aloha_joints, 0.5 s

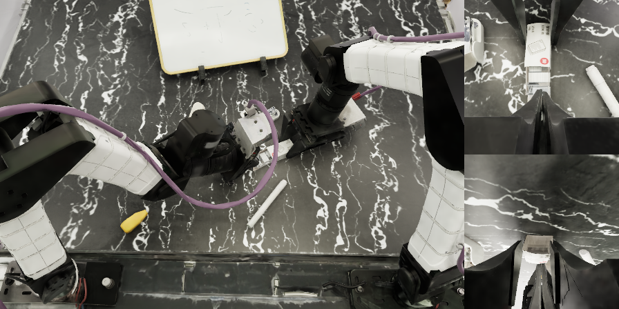R joints 22 113 71 -50 -13 86, 285 -112 14, -10 20 -97, -90 -44 1, 32. L joints -51 102 34 39 11 6, 243 -36 26, 40 -79 -47, -89 -45 -1, 0. Camera -108 7 707, 47 0 -88, 2 -100 1
[-0.887, 1.782, 0.596, 0.688, 0.189, 0.111, 0.00, 0.383, 1.966, 1.239, -0.868, -0.229, 1.509, 0.35]

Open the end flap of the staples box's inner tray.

[-0.871, 1.720, 0.527, 0.669, 0.202, 0.122, 0.00, 0.383, 1.966, 1.239, -0.868, -0.229, 1.509, 0.33]
